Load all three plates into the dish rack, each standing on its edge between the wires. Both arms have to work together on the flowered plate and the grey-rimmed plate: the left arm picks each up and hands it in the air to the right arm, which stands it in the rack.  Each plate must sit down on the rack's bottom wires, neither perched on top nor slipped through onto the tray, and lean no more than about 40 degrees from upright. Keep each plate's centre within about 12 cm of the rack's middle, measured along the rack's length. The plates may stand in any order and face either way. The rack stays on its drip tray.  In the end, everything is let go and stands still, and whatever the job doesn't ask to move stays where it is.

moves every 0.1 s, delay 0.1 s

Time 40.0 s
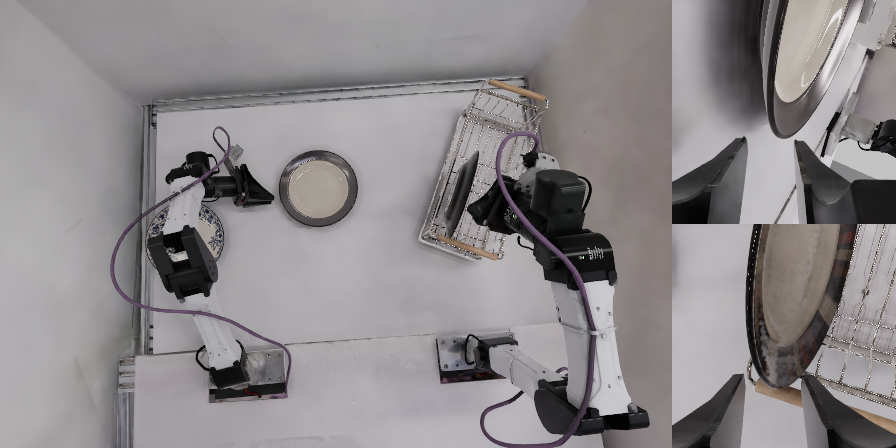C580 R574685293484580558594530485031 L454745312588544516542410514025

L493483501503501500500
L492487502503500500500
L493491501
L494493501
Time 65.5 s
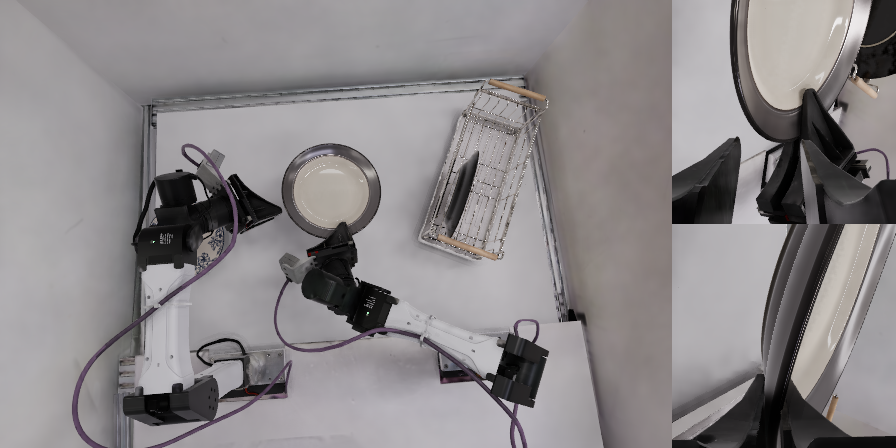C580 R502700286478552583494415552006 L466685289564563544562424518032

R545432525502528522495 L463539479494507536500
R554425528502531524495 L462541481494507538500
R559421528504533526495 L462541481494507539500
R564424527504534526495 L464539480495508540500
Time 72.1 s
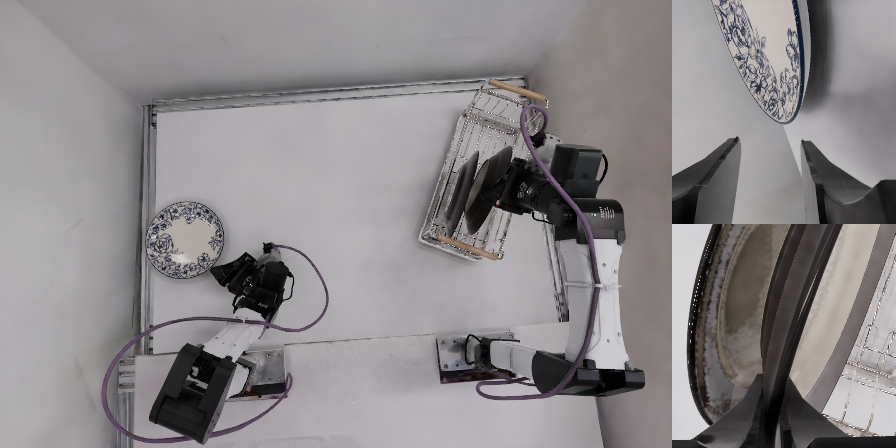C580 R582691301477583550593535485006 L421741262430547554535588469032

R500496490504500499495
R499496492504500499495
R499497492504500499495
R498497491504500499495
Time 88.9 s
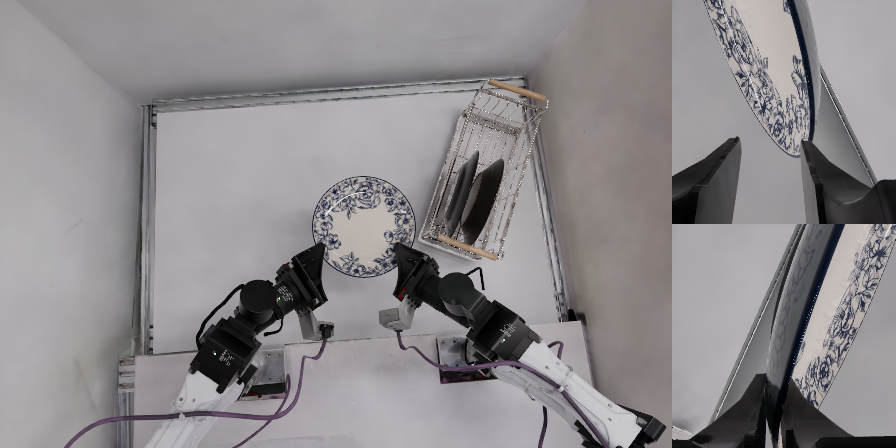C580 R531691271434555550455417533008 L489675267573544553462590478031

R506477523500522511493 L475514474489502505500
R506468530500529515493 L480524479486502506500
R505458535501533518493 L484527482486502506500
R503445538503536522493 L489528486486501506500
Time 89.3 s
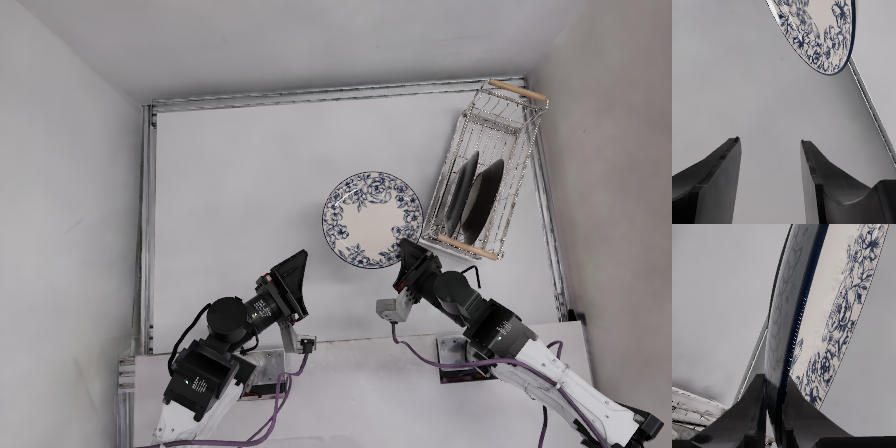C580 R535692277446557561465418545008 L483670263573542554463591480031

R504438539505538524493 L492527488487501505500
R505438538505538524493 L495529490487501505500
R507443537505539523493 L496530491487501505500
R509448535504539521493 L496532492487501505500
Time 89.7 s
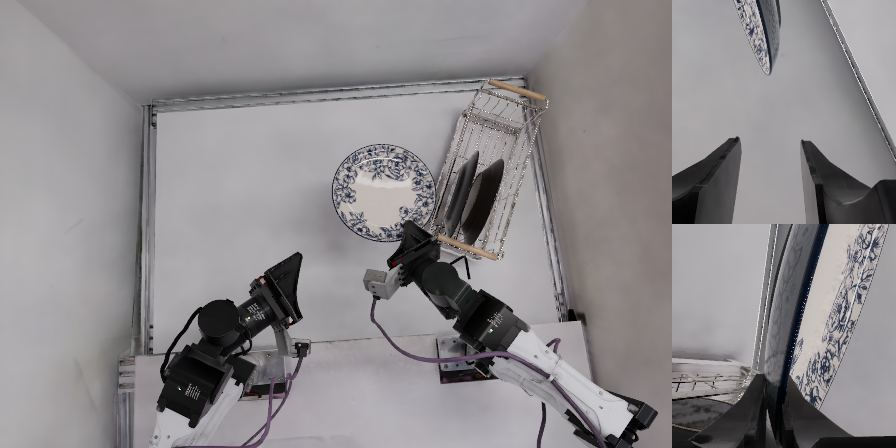C580 R535682285458551575487415550008 L482669263573542554462590480031

R512453532503539520493 L497532492487501505500
R515456530502540519493 L497531492487500504500
R517458528502540519493 L497531492487500504500
R519460528502540518493 L497530492487500504500
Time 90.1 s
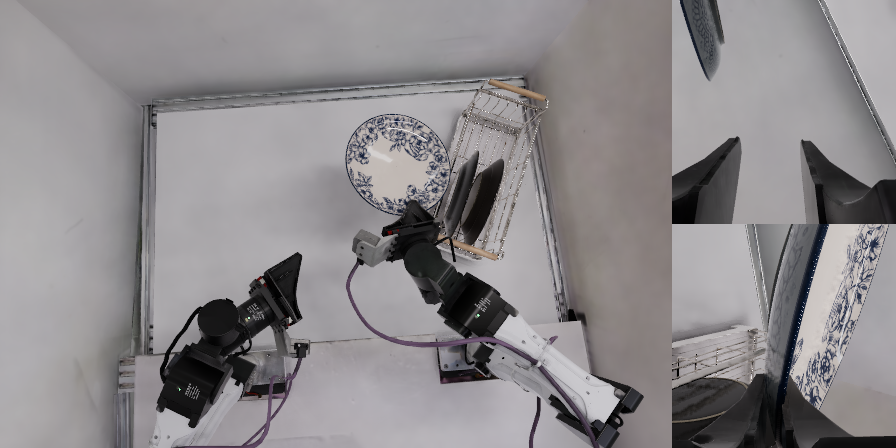C580 R535672295478548585517416551008 L481671262573544553461590478031

R521463526502540517493 L498527493489500504500
R526466523501540516493 L498523495490500503500
R532469520501540515493 L499518497493500502500
R541473513500538516493 L500513498495500501500
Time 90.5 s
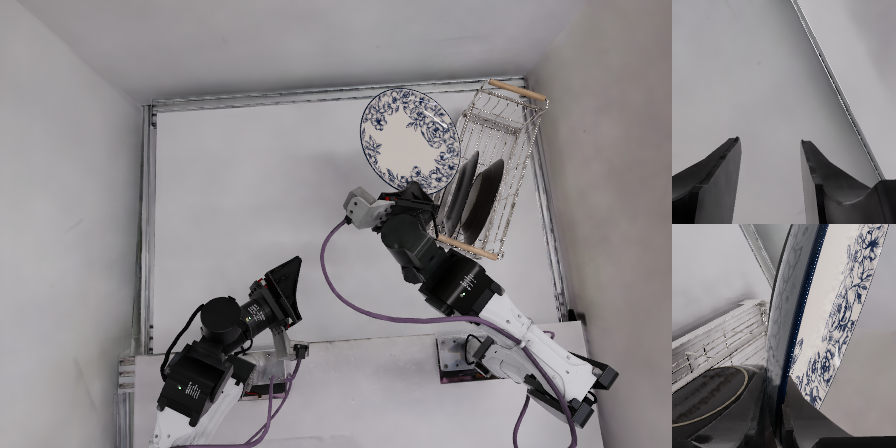C580 R536664303496548587542422545008 L481676261571550549459587472031

R548476506499535516493 L500508499
R558480496497532517493 L500503500
R564482490497530517493
R568486484496528517493
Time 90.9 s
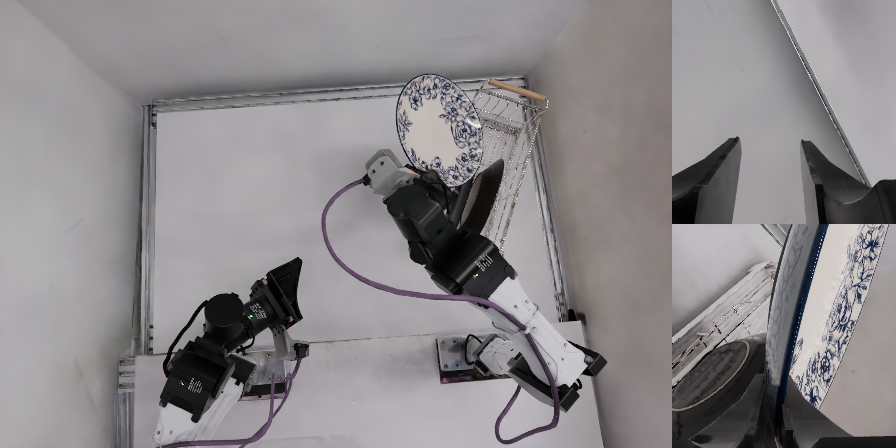C580 R547659304508552585562431537008 L481677260571551548458586470031

R568488480495525518493
R564484476496522521493 L500498501
R561477475499520524493 L500498501
R553476478501518526493 L500498501
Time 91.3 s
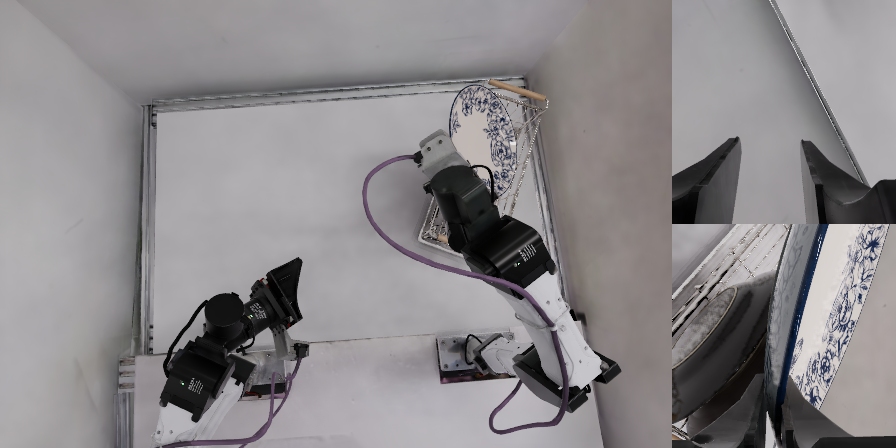C580 R567660301516563576580447527008 L481678260571551548458586470031

R544480481501516527493 L500498501
R533488487501514528493 L500498501
R523494492500511529493 L501498501
R516499495500510530493 L501498500
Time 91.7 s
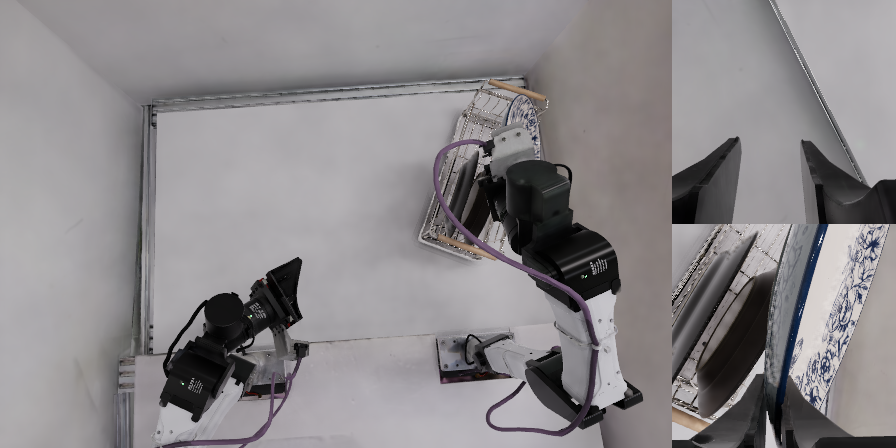C580 R578658298511567573592466517008 L481678260571551548458586470031

R513502496499509530493 L501498501
R511504496498508530493
R510504498499507531493
R510503499500507530493
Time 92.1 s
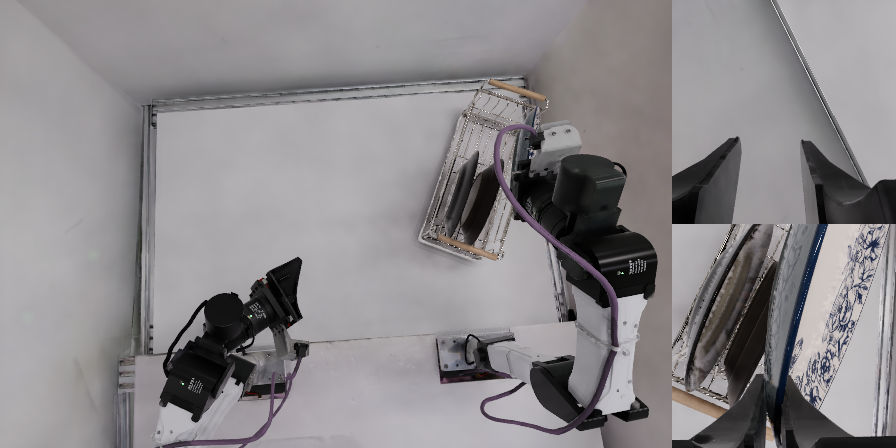C580 R585663297498574567599494509008 L481677260571551548459586470031

R510502500501508530493
R508498502502507527493
R507495504503507525493
R506493504504506521493
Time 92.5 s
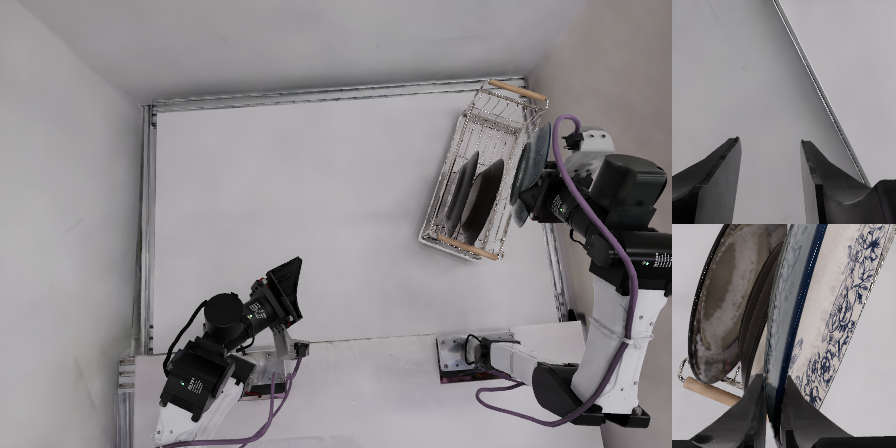C580 R591667296490576564599514500008 L481677261571551548459586470031

R504494503504505518493
R502493503504504513493
R501492502504504510493
R498488502505503507493
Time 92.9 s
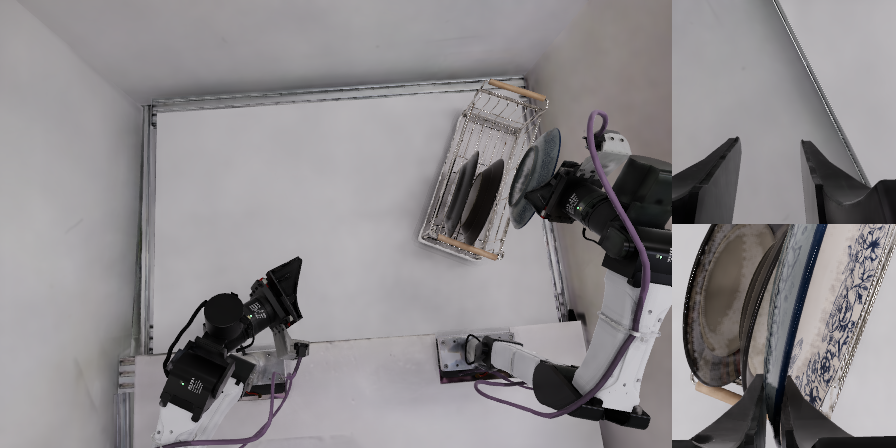C580 R595669296485576564597524495008 L481677261571551548459586470031

R497488502505502506493
R496488501505502505493
R496488501505502505493
R496488501505502505493
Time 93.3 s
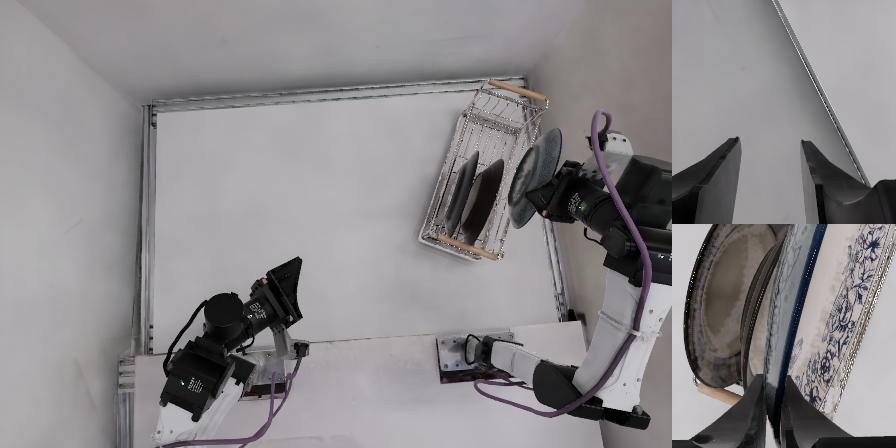C580 R595669297485575564597525494008 L481677261571551548459586470031

R496487501505502505493
R497488501504501505493
R498491501503501503493
R499495501
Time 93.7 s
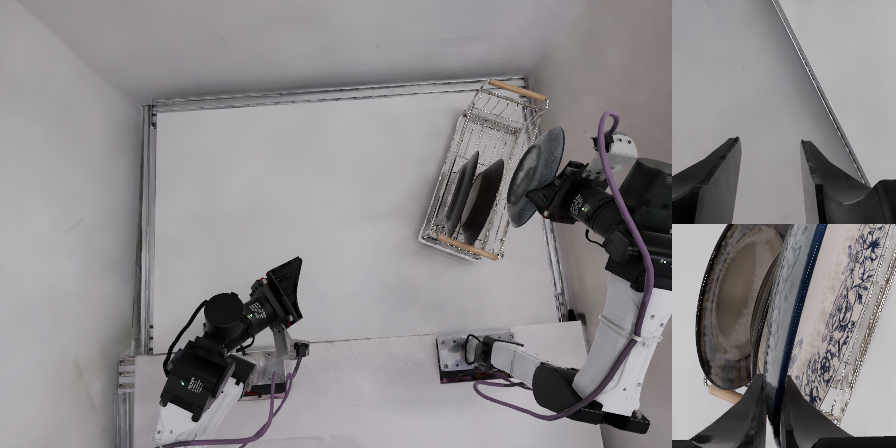C580 R594667296483573567596529493008 L481677261571551548459586470031

R499497502
R499497502
R500498501
R500498501
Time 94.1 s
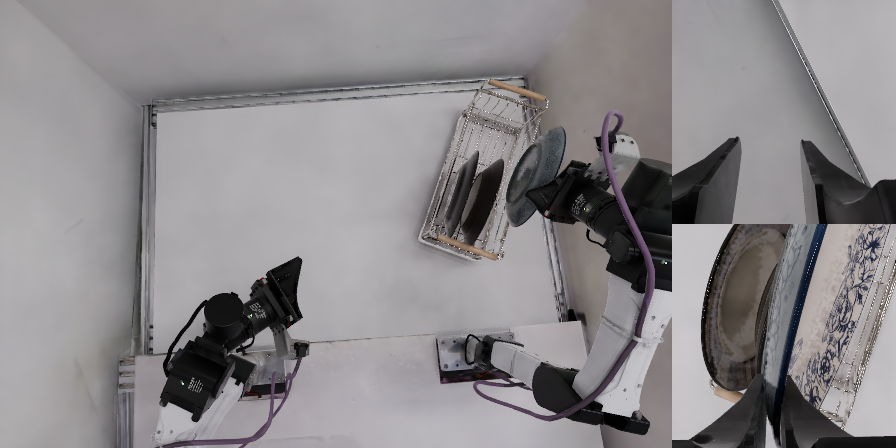C580 R594666297483572567595529493007 L481677261571551548459586470031

R500498501
R500498501
R500498501
R500498501
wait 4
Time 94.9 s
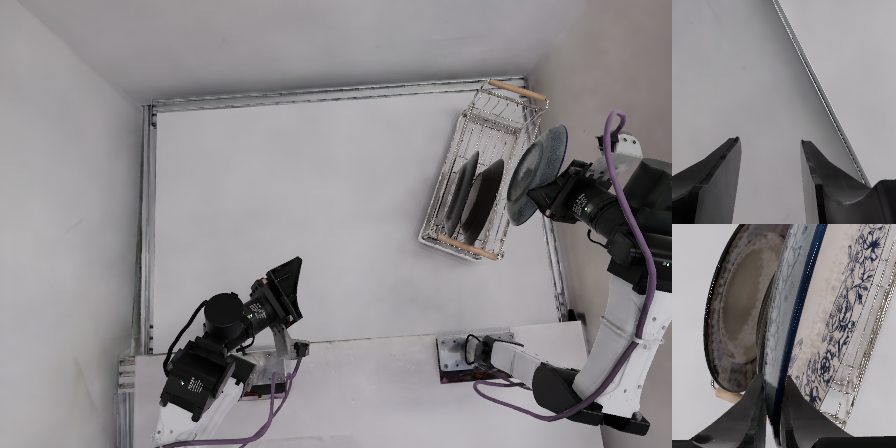C580 R594666297483571568595529493007 L481677261571551548459586470031

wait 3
R500503502501500500493
R501505504
R500514504501500499494
R500523504
R499535501498500499494
R499538499497500499493
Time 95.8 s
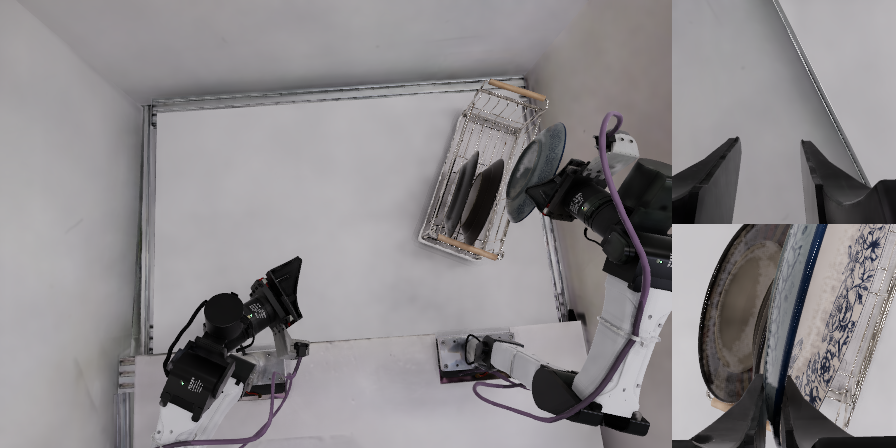C580 R594672298483572567595529493007 L481677261571551548459586470031

R498537498
R498535498499500498494
R498532498499500498494
R499529498498501498493
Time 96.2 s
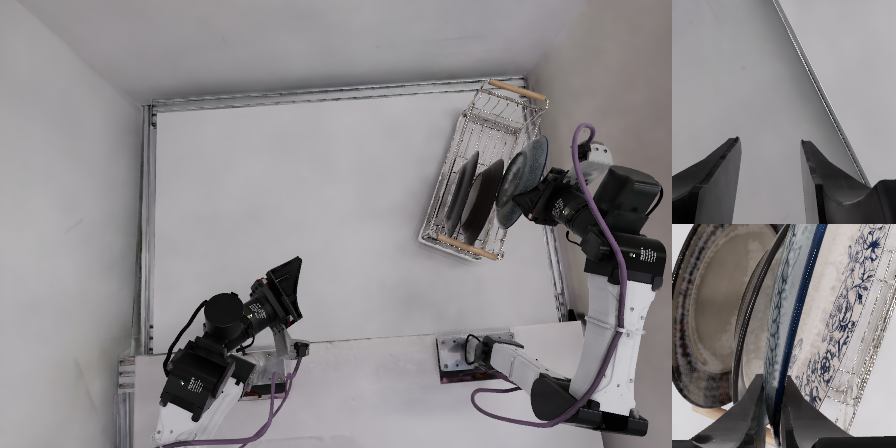C580 R593682297482574565595529493007 L481677261571551548459586470031

R500525497498501498494
R500523496498501498494
R500519494498501498494
R499515493498501499493
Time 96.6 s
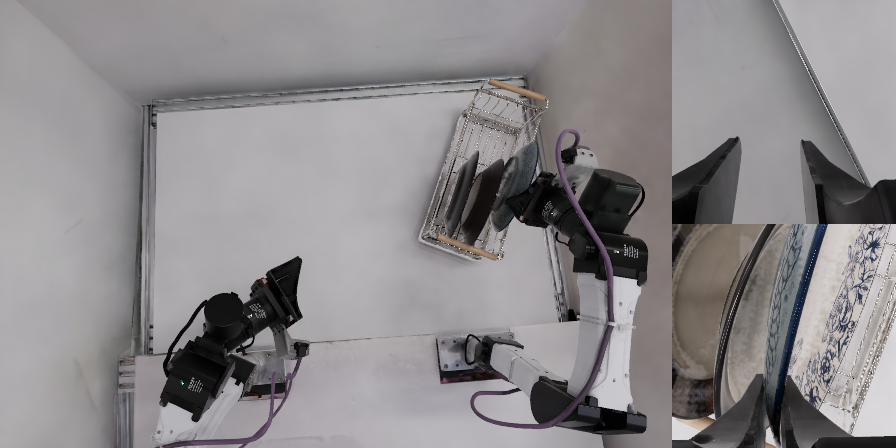C580 R593688297482575564596528493007 L481677261571551548459586470031

R500511494
R500509494
R500508494
R500508493
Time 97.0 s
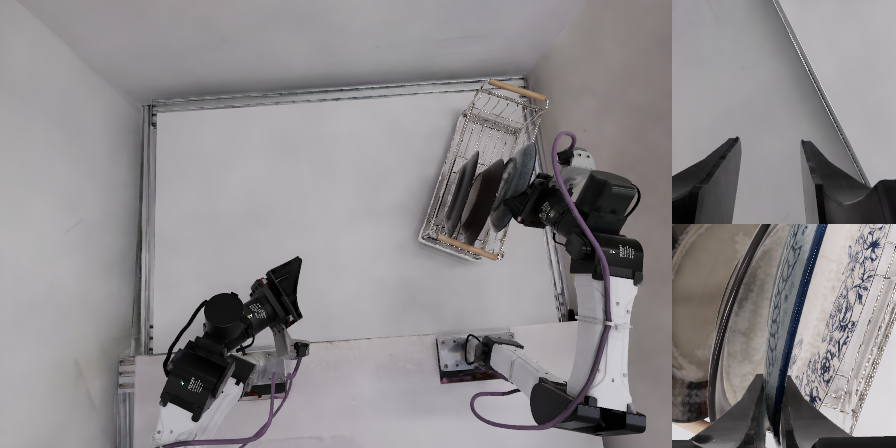C580 R593688298483575564596528493007 L481677261571551548459586470031

R500509493497501499494
R500509493497501499493
R500508493497501499494
R500505495
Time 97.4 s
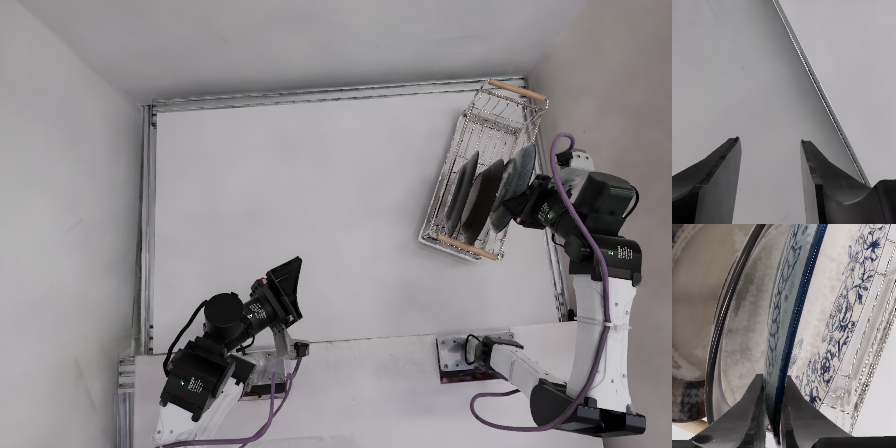C580 R593690297483575563596527493007 L481677261571551548459586470031

R500503497
R500501498
R500501498
R500501498
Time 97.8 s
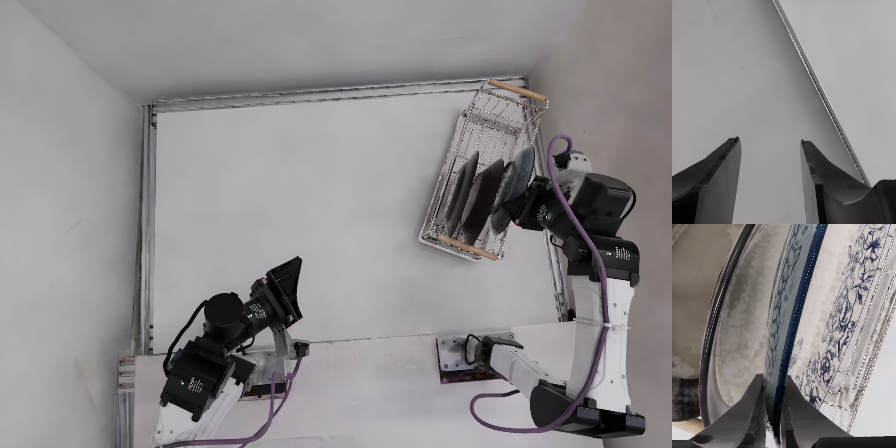C580 R593690296484576563596527492007 L481677261571551548459586470031

R500501498
R499501498
hold
hold
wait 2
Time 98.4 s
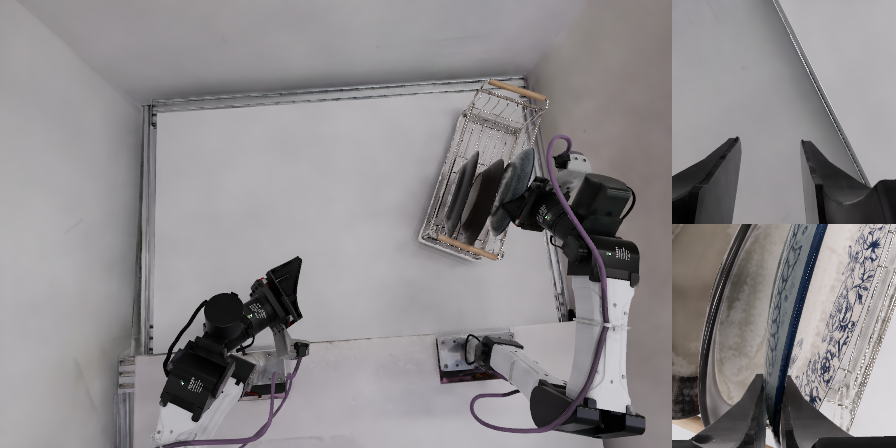C580 R593690296484576562596527492007 L481677261571551548459586470031

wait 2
R499501498
R497503496
R496505495
R496506494
R496505496
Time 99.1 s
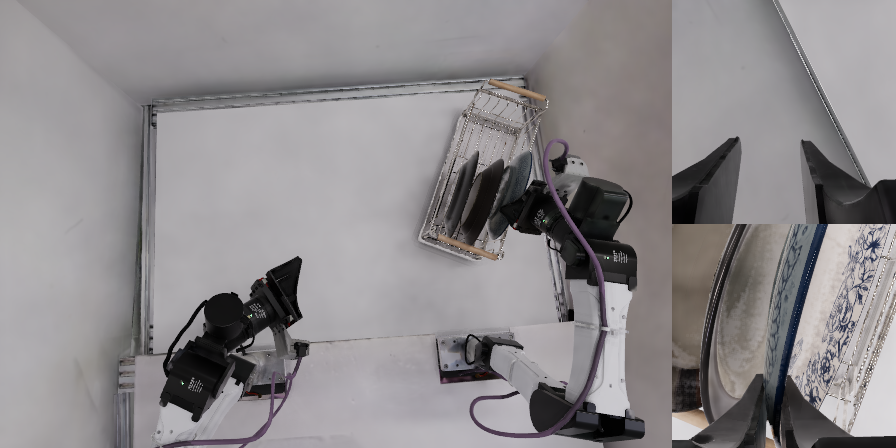C580 R591692293483577562596527492007 L481677261571551548459586470031

R497505497
R497504499
R497504500
R498503501
